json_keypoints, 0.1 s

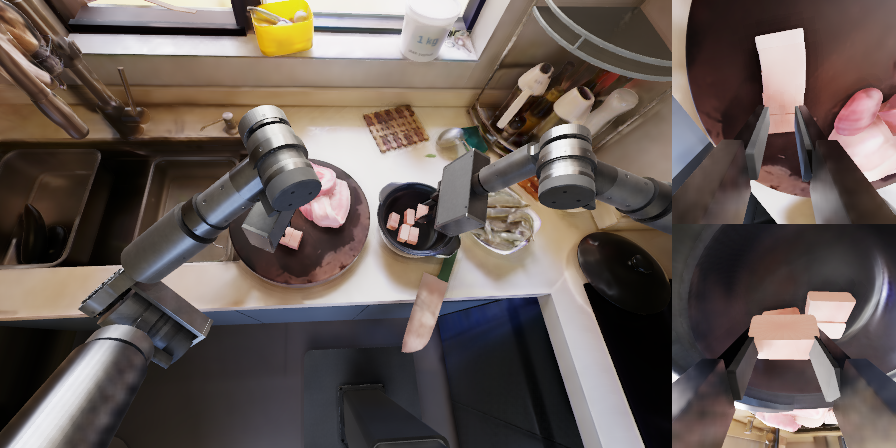R 527 -73 73, 11 32 -94, -95 31 -1, 32. L 482 243 100, 2 5 -100, 91 -41 0, 17. Camera 249 172 654, 40 -6 -92, -4 -100 5
{"right": {"points": [513.6, -111.8, 185.3, 551.7, -81.1, 72.7, 502.5, -65.1, 72.3]}, "left": {"points": [479.5, 237.7, 220.0, 499.2, 235.7, 100.2, 465.6, 251.0, 100.1]}}

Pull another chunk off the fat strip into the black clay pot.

{"right": {"points": [512.9, -112.0, 171.6, 550.5, -81.5, 59.0, 502.5, -66.0, 58.5]}, "left": {"points": [479.5, 237.7, 220.0, 498.8, 235.9, 100.2, 465.9, 250.8, 100.1]}}
